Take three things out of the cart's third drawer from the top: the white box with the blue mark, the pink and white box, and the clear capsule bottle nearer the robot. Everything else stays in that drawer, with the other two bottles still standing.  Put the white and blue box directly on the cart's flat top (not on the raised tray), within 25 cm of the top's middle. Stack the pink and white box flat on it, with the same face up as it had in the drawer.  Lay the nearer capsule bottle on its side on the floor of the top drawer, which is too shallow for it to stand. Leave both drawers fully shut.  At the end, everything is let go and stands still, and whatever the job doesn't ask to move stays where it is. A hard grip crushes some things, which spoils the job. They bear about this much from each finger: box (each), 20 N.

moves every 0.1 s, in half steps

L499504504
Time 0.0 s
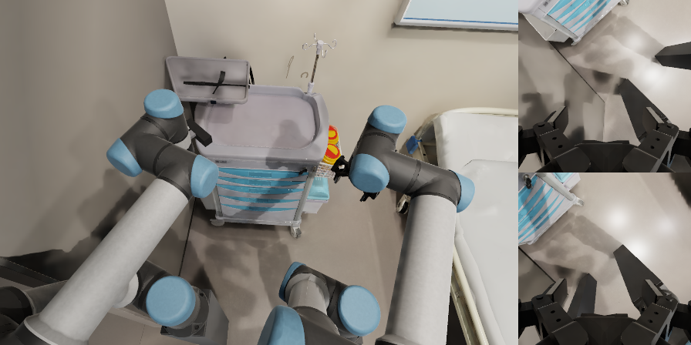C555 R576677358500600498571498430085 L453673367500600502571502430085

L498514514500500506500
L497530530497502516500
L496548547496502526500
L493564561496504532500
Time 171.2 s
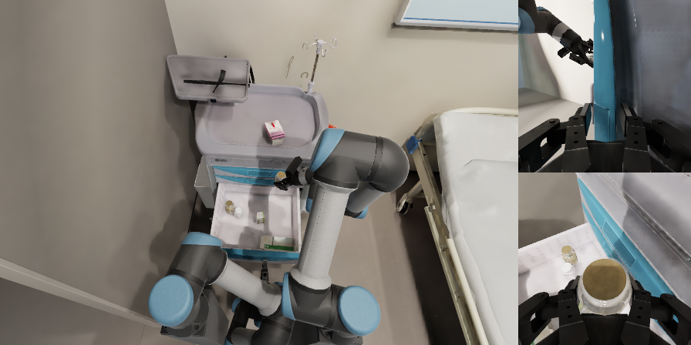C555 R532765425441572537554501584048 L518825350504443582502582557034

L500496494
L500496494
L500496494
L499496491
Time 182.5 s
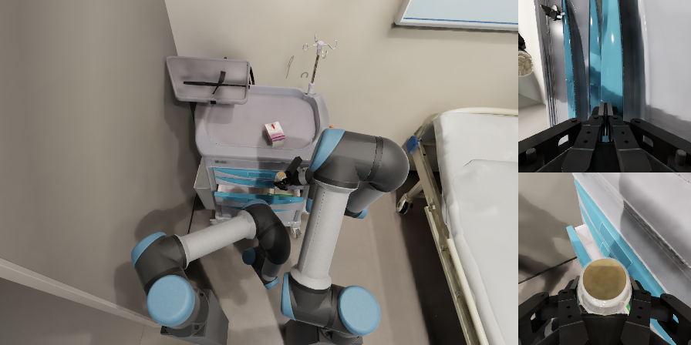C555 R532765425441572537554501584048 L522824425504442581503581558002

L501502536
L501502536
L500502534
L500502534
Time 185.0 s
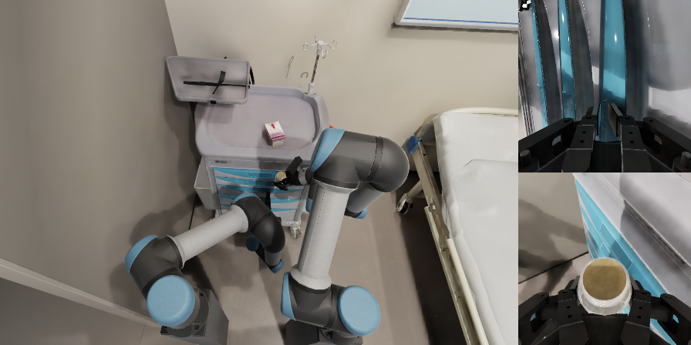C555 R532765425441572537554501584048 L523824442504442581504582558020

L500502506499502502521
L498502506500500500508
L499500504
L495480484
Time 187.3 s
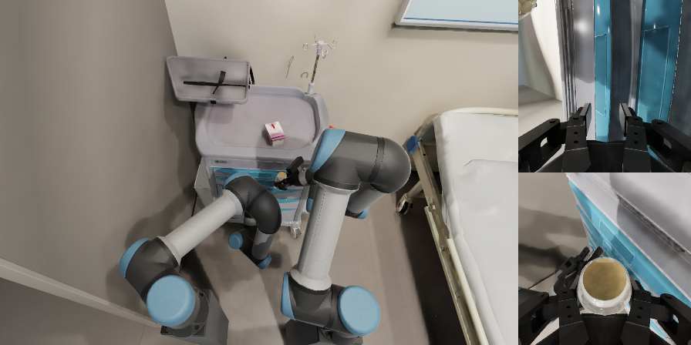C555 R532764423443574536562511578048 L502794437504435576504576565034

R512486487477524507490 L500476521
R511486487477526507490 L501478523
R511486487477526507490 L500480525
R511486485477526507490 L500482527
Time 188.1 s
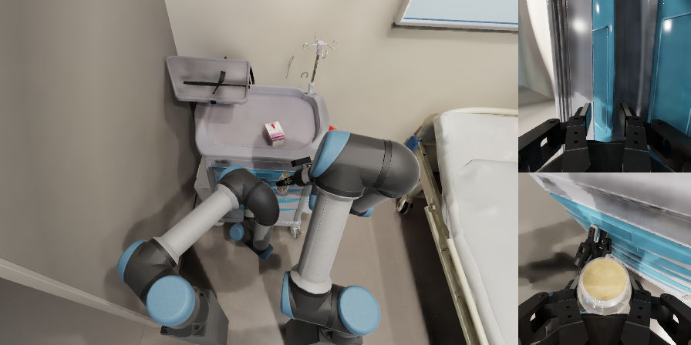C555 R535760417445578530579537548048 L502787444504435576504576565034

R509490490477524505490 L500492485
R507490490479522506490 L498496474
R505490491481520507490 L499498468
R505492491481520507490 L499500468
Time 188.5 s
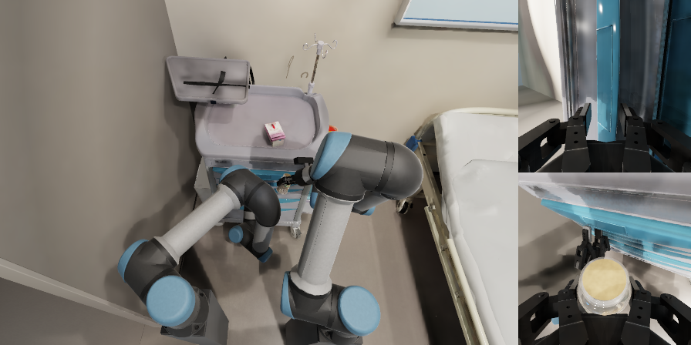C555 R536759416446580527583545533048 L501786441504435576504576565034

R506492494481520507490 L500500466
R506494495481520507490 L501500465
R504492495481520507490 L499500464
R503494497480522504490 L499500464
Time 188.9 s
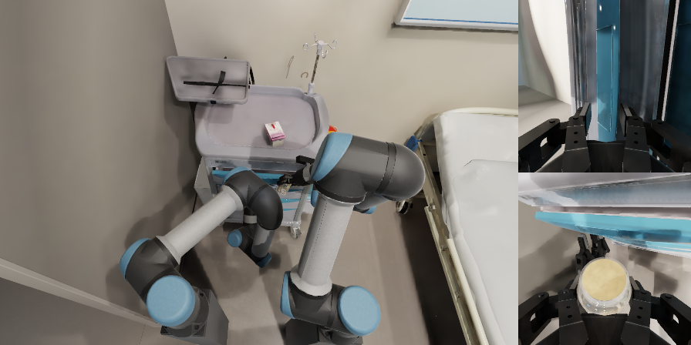C555 R536758414445581523584552515048 L501786435504436576503576564034

R501494496480522504490 L499500464
R501496498479522506490 L501502463
R499494497481520507490 L501502463
R499494497481520507490 L501502465
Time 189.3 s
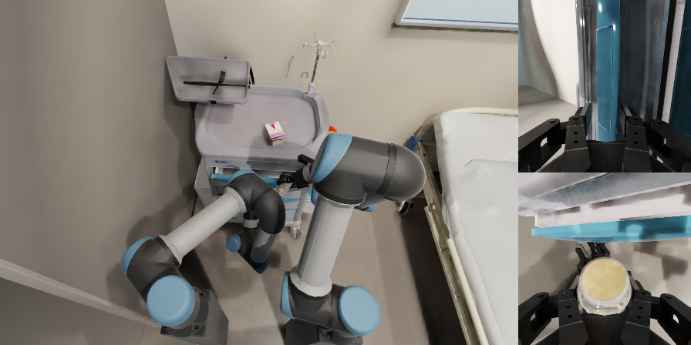C555 R536758413445581520583556497048 L501786429504435576504576565034

R498494499482520505490 L499502464
R498496499481522507490 L499502462
R496496501481520507490 L499502462
R496498501481520507490 L499502464
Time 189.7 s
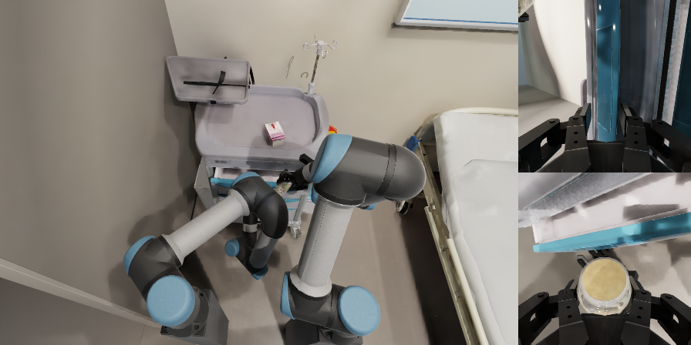C555 R535758413444581517579558479048 L501786423504435576504576565034

R495500503481520507490 L499502464
R493500502482520505490 L499502464
R491502501481520507490 L499502462
R489502501479520506490 L499502462
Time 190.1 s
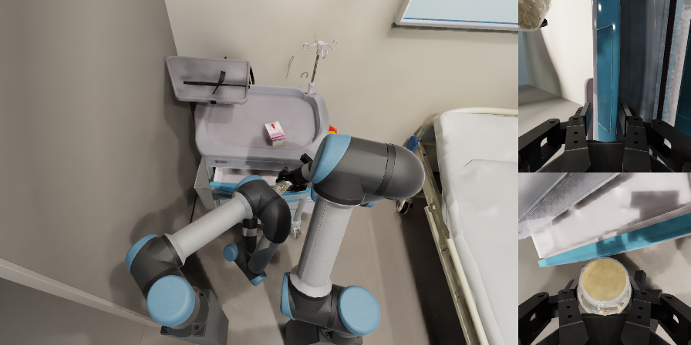C555 R534758413443581514573557463048 L500786418504435576504576565034

R491504501479520506490 L499502464
R489506501479520506490 L499502464
R489508503481520507490 L499502464
R489508503481520507490 L499502462
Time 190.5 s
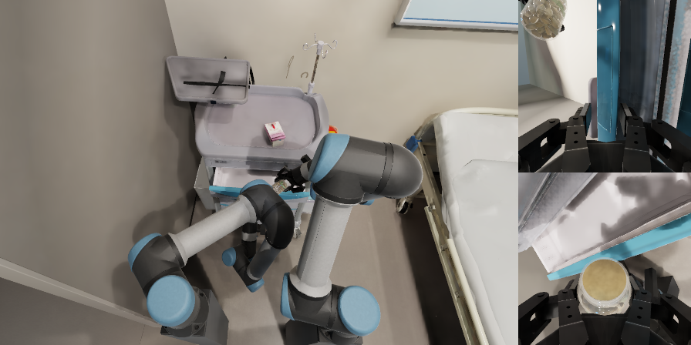C555 R532759413442580511565555447048 L500786412504435576504576565034

R488508505479520506490 L499502464
R486508504479520506490 L499502462
R484508503479520506490 L499502464
R484510503481520507490 L499502464
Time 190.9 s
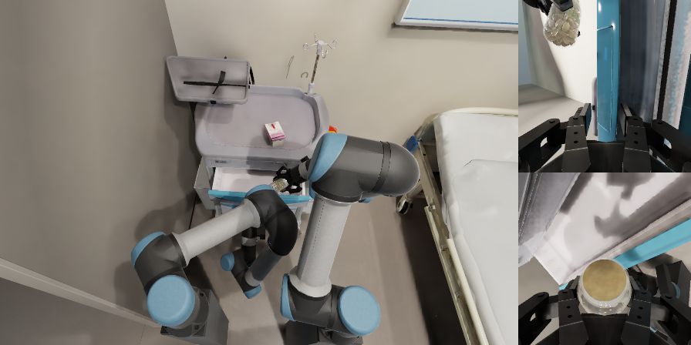C555 R530760414440580509556549433048 L500786406504435576504576565034

R484512505479522508490 L499502464
R486510506481518507490 L499502468
R484510505481518507490 L498504468
R481512507479520506490 L498504466
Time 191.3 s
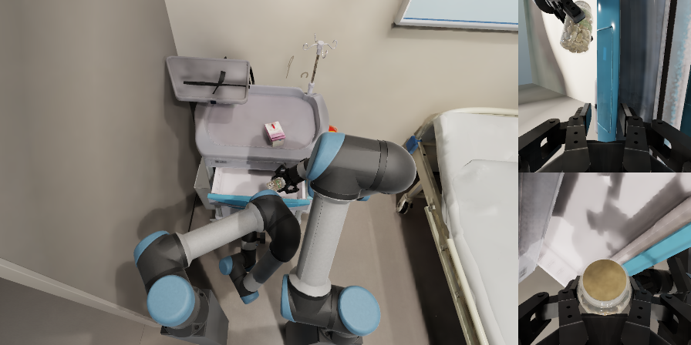C555 R527761415438578507545543422048 L499786401504435576504576565034

R486512506484516505490 L498504472
R486510506486516504490 L498504474
R486512506486514506490 L498504472
R481514509479520506490 L497504463
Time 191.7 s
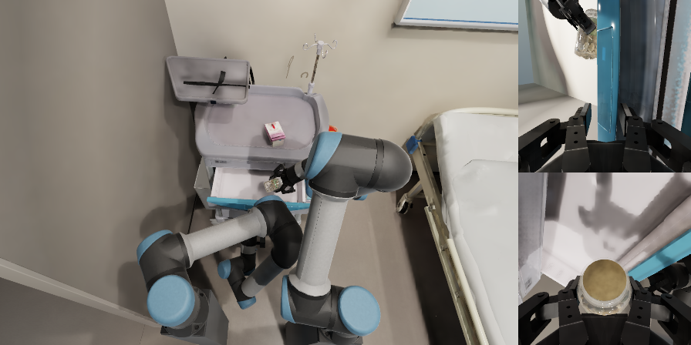C555 R524763416436576506535536413048 L499786396504435576504576565034

R487512507486514506490 L498504474
R483512507484516505490 L498504474
R480514510481518507490 L498506472
R473518512475524507490 L498508474
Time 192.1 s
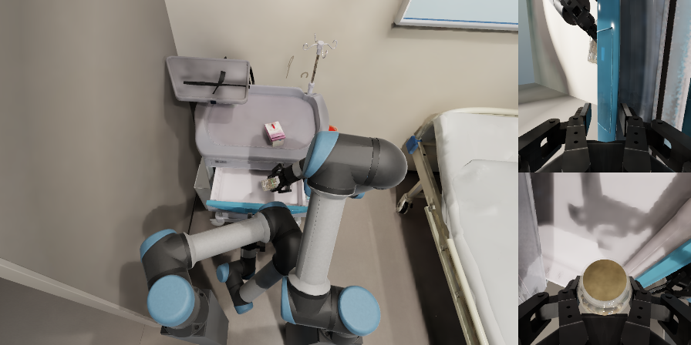C555 R521765418434575504524527407048 L499786392504435576504576565034

R474520511477524507490 L497510484
R476518511477524507490 L497512491
R477516512479522508490 L499514491
R482512509484516505490 L499512491
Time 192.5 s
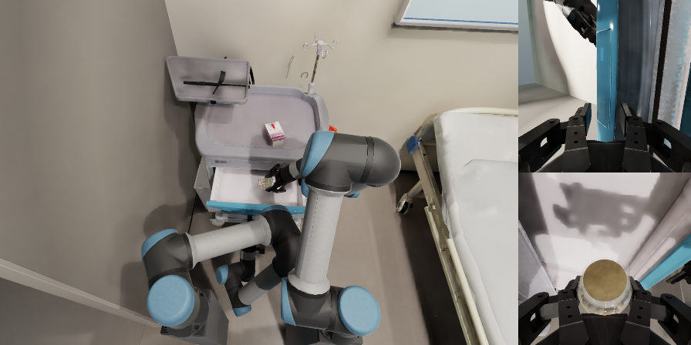C555 R517768420431572504509514401048 L499788390504435576504576565034

R483512507486514504490 L498512487
R485512508486514504490 L497510482
R482512509486516506490 L498512480
R487510507491510503490 L498508487
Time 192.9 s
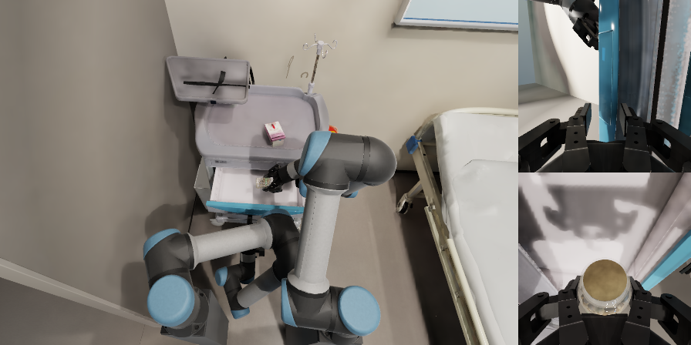C555 R514770421429571504500506400048 L499789388504435576504576565034

R488508505491508503490 L499506489500500500466
R490508505491508503490 L498502493500500500466
R490508505491510503490 L498500493500500500466
R495506503496506501490 L499498497497500501481
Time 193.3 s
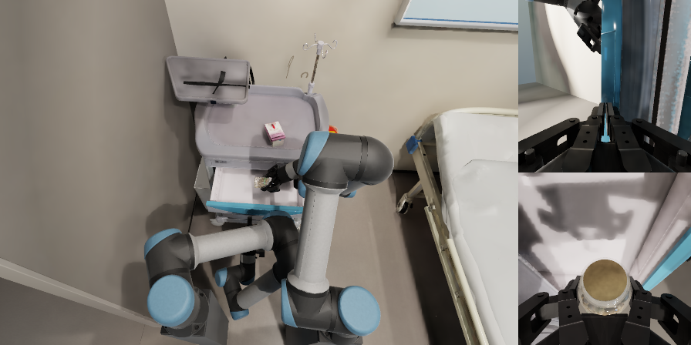C555 R513770422428570504495501400048 L499789387503435576504576565003

R497504501 L498494499
R498504499 L500492500
L500492500
L501494503
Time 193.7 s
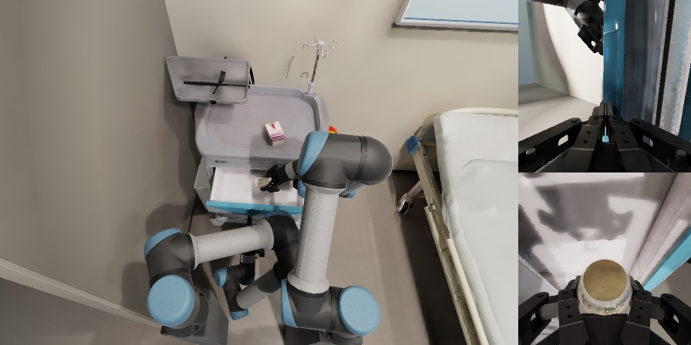C555 R513771422428570504494500400048 L499788387504436576504577564002

L501494504
L501494504
L499494504
L499496504
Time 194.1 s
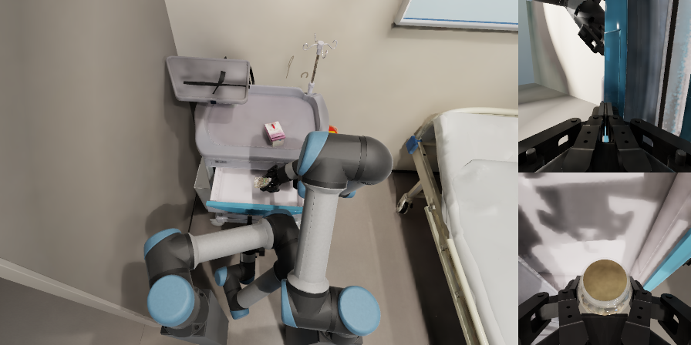C555 R513771422428570504494500400048 L499787388504436576504577564002

L499496504
L499496502
L499496502
L501496503
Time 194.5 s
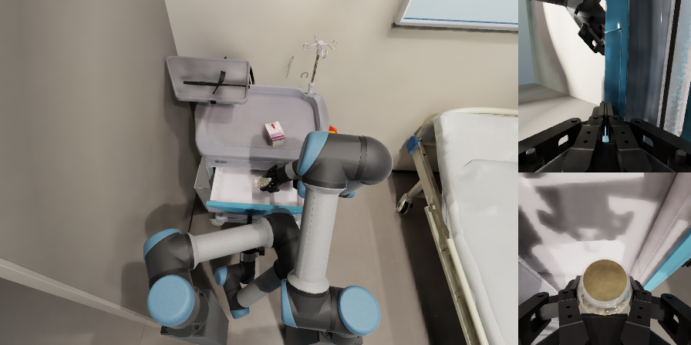C555 R513771422428570504494500400048 L499786388504436576504577564002

L501496504
L501496504
L499496504
L499494504
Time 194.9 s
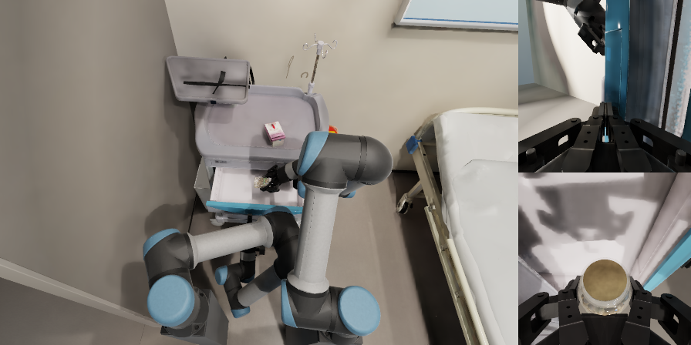C555 R513771422428570504494500400048 L499785389504436576504577564002

L499494504
L499496502
hold
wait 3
R486524504
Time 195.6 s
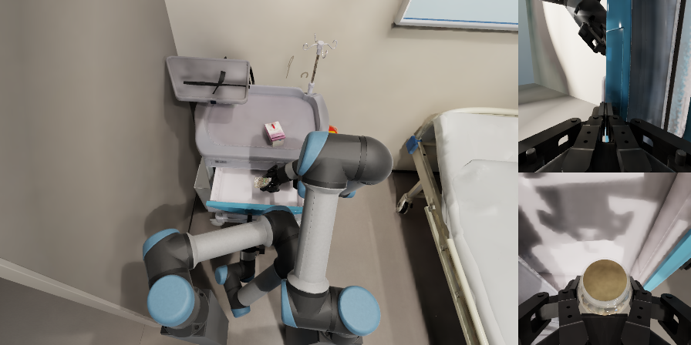C555 R513771422428570504494500400048 L499785389504436576504577564002

R451582510
R420634506
R421630498
R458570495
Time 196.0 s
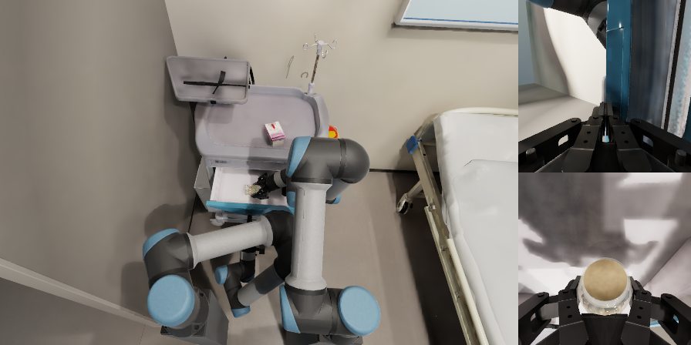C555 R501791423429570504494500400048 L499785389504436576504577564002

R486520498
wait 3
R500500500
R500502500
R502504501
R502506501
R500506500
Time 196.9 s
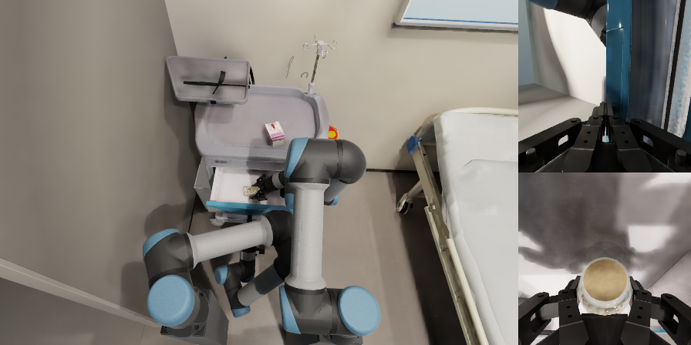C555 R500792422429570504494500400048 L499785389504436576504577564002

R500506500
R500506500
R502506501
R502506501
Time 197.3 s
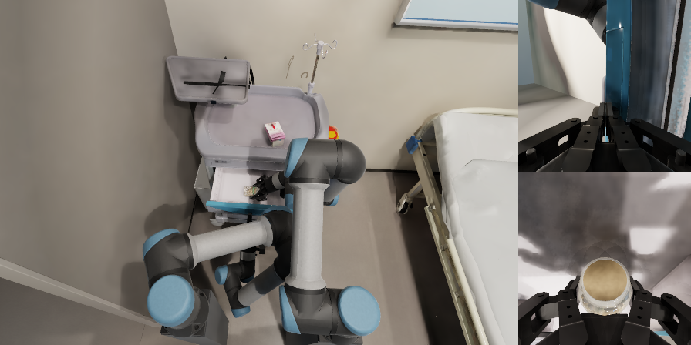C555 R500793423429570504494500400048 L499785389504436576504577564002

R500506500
R500508500
R500508500
R500500500
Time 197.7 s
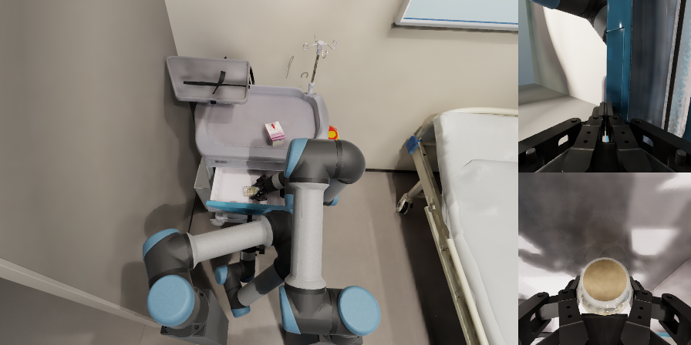C555 R500794423428570505494501400048 L499785389504436576504577564002

R500500500
hold
hold
R501502498500500500522
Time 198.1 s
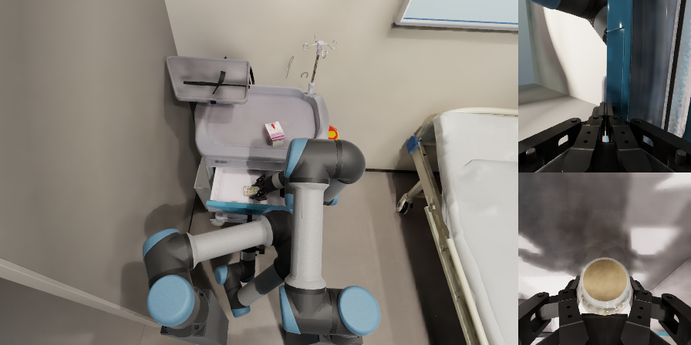C555 R500793423428570505494501400048 L499785389504436576504577564002

R501502498500500500522
R501500498500500500522
R501498498500500500517
R501474498500500500505
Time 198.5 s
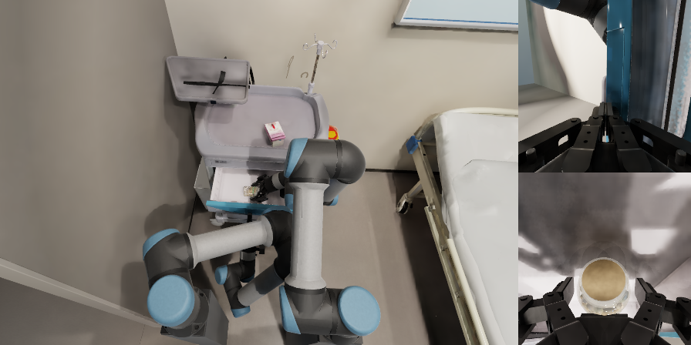C555 R500794423428570504494500400070 L499785389504436576504577564002

R500450500
R509428499
R520424498
R545414491
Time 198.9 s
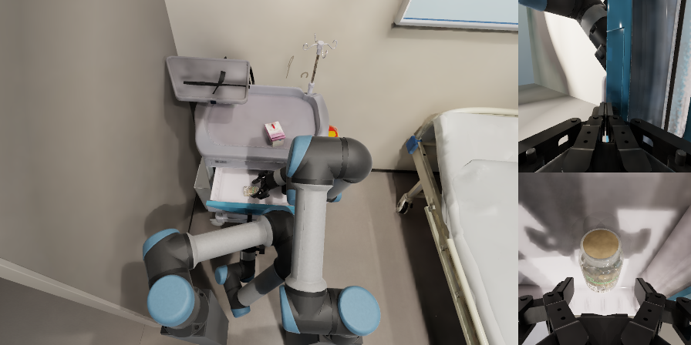C555 R501784422428570504494500400070 L499785389504436576504577564002

R563406486
R579398483
R579398481
R554432490
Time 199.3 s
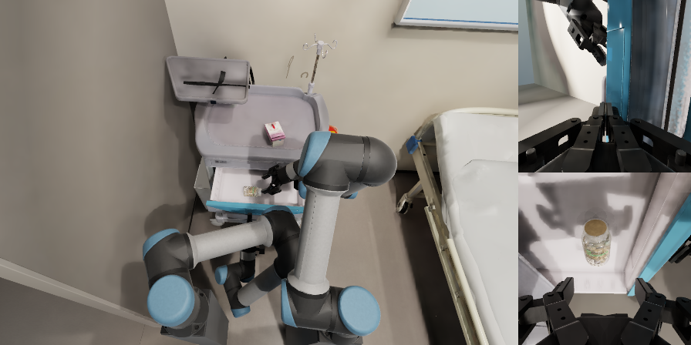C555 R514766418428570504494500400070 L499785389504436576504577564002

R524468497
R503496503
R501496503
R501496503
R501496503
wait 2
L500500513
L500500525
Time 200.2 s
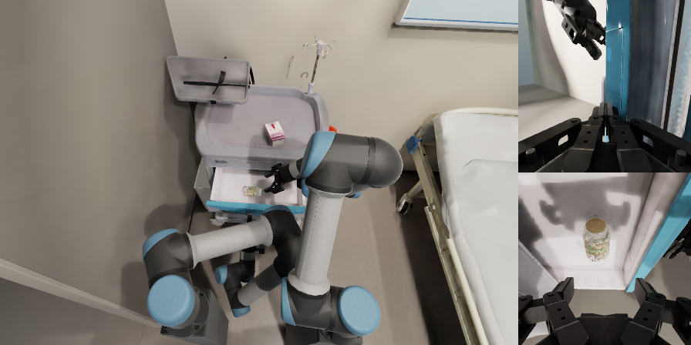C555 R516764418428570504494500400070 L499785390504436577503577564002

L501500530
L502500526
L502500521
L503498524
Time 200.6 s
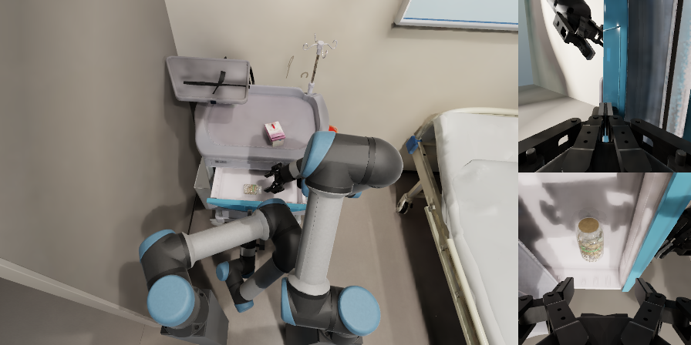C555 R516764418428570504494501400070 L499785394504436576503577564002

L502498526
L501500530
L501500530
L502500532
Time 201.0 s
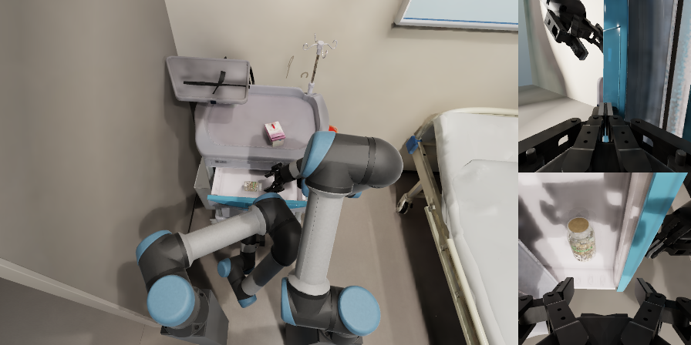C555 R516764418428570504494501400070 L499785399504436576503577564002

L502498534
L501498536
L501498536
L503500537
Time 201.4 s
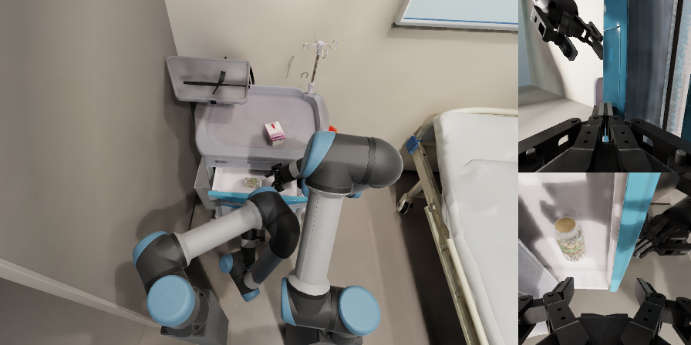C555 R516764418428570504494501400070 L500785405504436577503577564002

L503498537
L503498537
L501498536
L501498536
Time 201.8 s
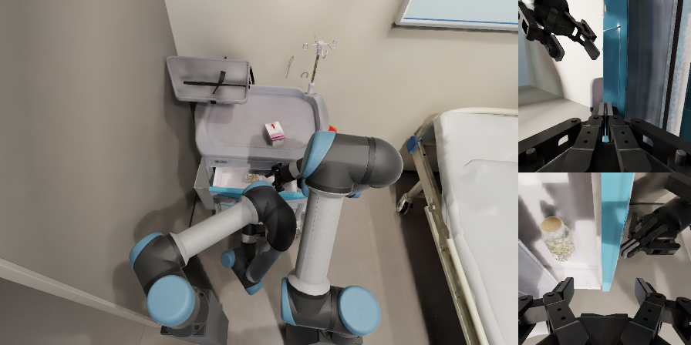C555 R516764418428570504494501400070 L500785410504436577503577564002

L502498534
L501498536
L501498536
L501498536
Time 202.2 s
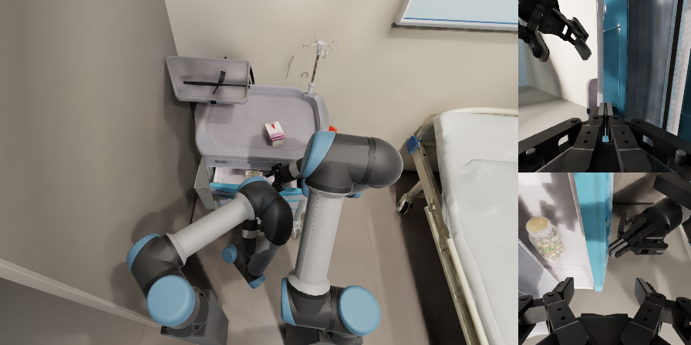C555 R516764418428570504494501400070 L500785416504436577503577564002

L501498536
L501498536
L501498536
L501498536
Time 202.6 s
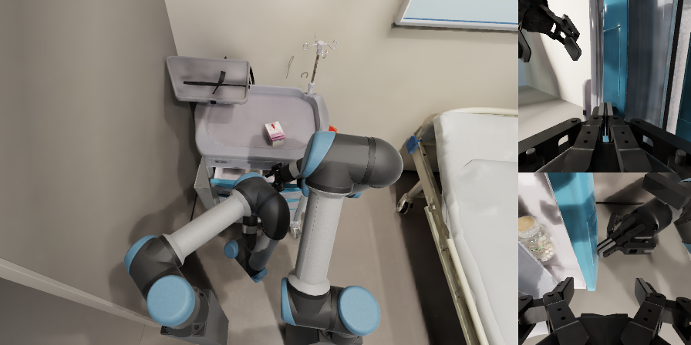C555 R516764418428570504494501400070 L501785422504436577503577564002

L501498536
L501498536
L501498536
L501498536
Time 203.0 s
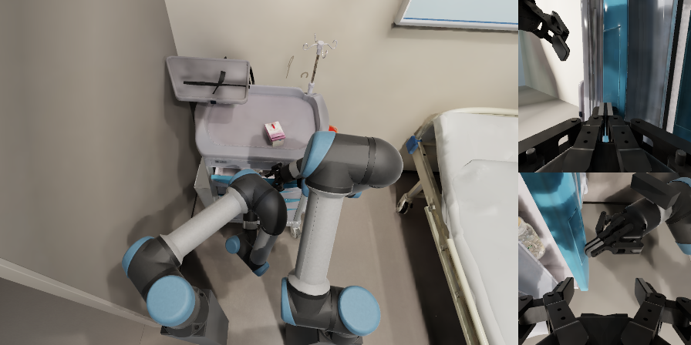C555 R516764418428570504494501400070 L501785427504436577503577564002

L501498536
L501498536
L501498536
L501498536
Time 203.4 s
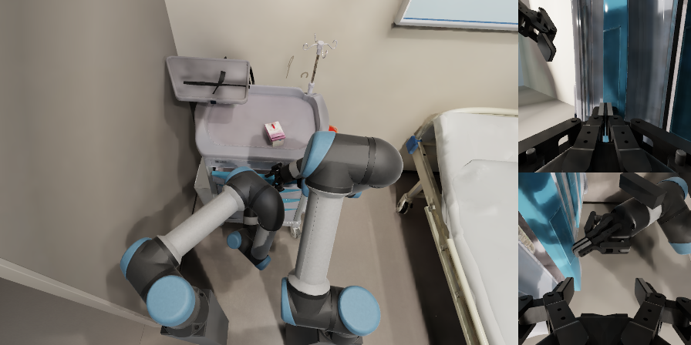C555 R516764418428570504494501400070 L501785434504436577503577564002

L501498536
L502498534
L502498532
L500498525
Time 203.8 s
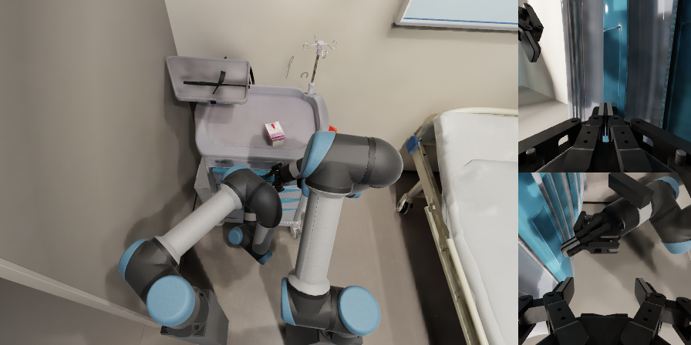C555 R516764418428570504494501400070 L502785439504436577503577564002

L500498521
L500496515
L500498513
L500498513
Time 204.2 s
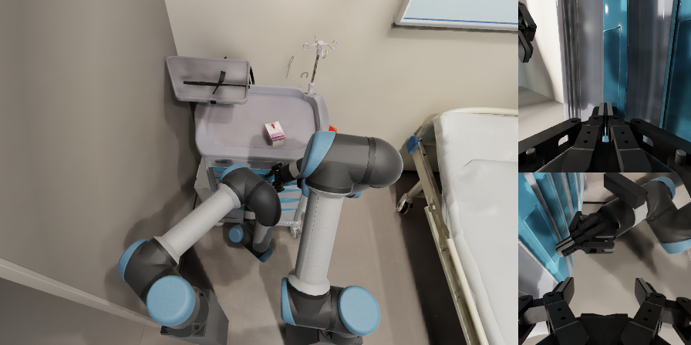C555 R516764418428570504494501400070 L502785441504436577503577564002

L500498513
L500498508
L499498504
L498478485
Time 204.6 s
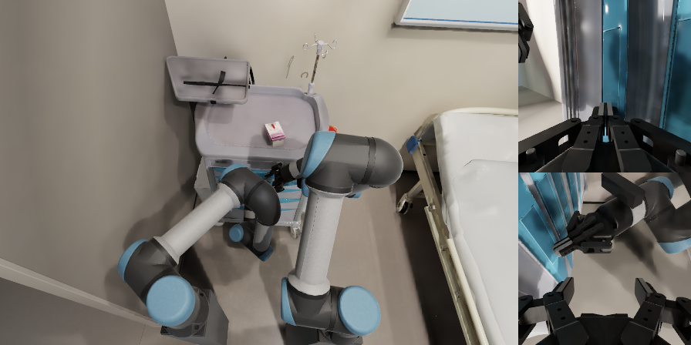C555 R516764418428570504494501400070 L502785442504436577503577564002

L497460463
L497454457504500499540
L498464466507500498540
L500472475509500499540
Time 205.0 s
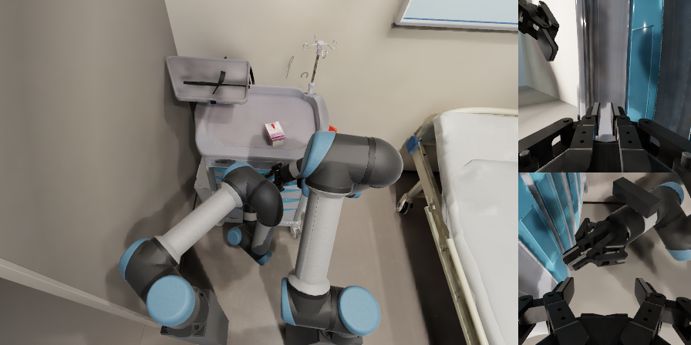C555 R516764418428570504494501400070 L501778435504434575503575566020

L501474475507500498540
L501474475509500499540
L501472475509500499540
L501480484506500500535
